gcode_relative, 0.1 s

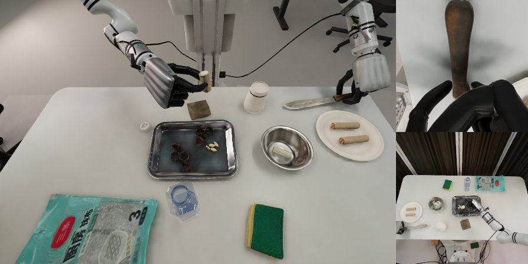R 411 -4 201, -21 97 15, 96 18 19, 20, tips -32 95 116, -51 112 136, -39 71 78, -49 76 61, -64 78 50. L 282 462 19, 4 -40 -91, 98 20 -4, 23, tips 20 95 119, 42 117 142, 33 73 79, 47 77 69, 61 81 58. Camera 719 7 469, -53 -6 -84, -5 100 -4

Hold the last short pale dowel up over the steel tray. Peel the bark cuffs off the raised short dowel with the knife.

T1 G91 G1 X-1.5 Y0.6 Z-0.1 A0.0 B0.0 C-0.3 S0.0
T2 G91 G1 X-0.4 Y-0.4 Z-1.3 A0.2 B0.1 C-0.1 S44.1
